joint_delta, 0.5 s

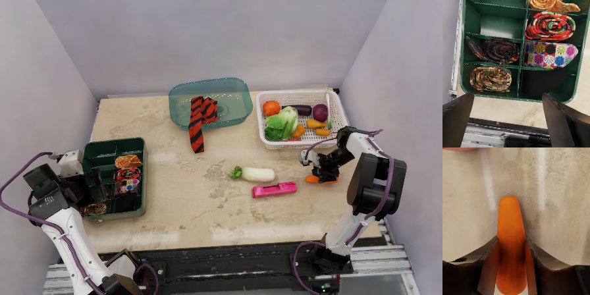R joints -19 108 71 -62 -23 -104, 299 -368 31, -2 41 -91, 99 -10 -7, 31. L joints 37 58 59 -54 17 21, 217 419 191, 62 11 -78, 18 -98 1, 86. Camera -97 18 961, 51 -2 -86, -5 -100 -1

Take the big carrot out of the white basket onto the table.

R492497485541490497487
